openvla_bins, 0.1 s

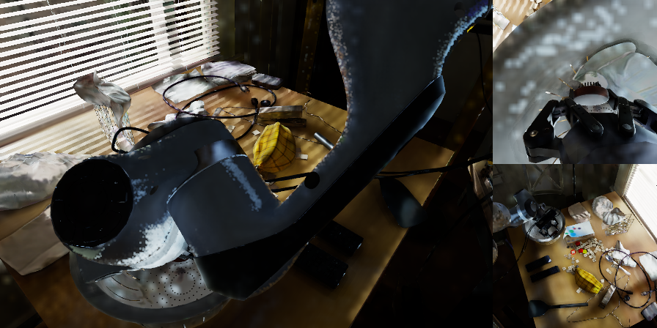R -119 142 575, 0 33 94, 93 34 -12, 64. Camera 529, 1 -76 -65

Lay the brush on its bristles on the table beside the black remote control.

129 125 121 128 128 128 70
